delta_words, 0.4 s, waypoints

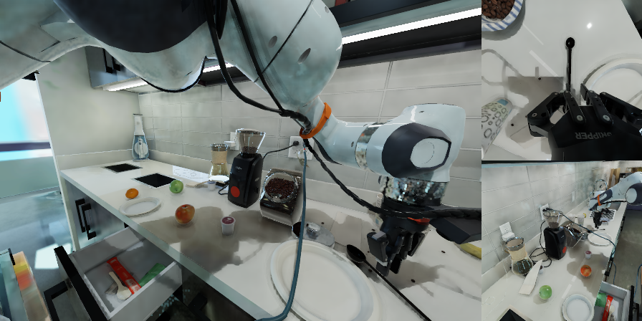R 346 299 287, -1 100 -2, -97 -1 -24, 30. Camera 355, 1 21 98, 100 -4 0

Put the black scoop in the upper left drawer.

R right 12 down 39 near 3 tipnear 3 tipright 1
